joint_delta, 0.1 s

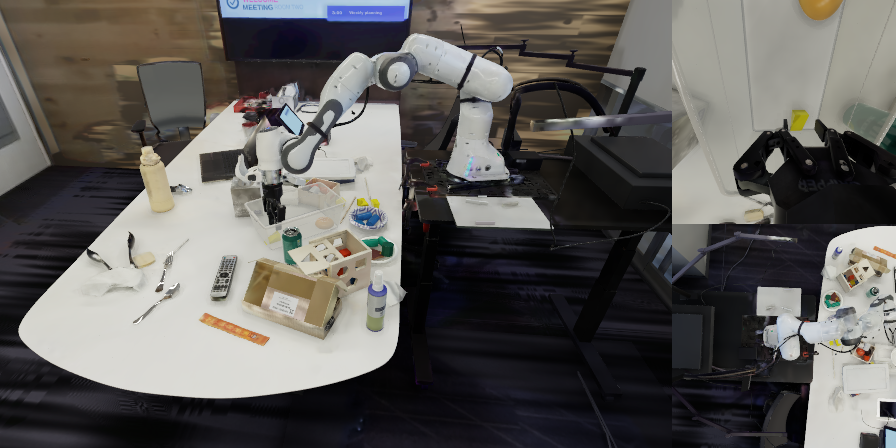R joints 10 69 7 -71 2 141 -28, 700 213 60, -1 14 -99, -61 79 12, 51. Camera 416 1377 838, 5 -83 -55, -100 -5 0

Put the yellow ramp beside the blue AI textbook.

R501561507576514487521501
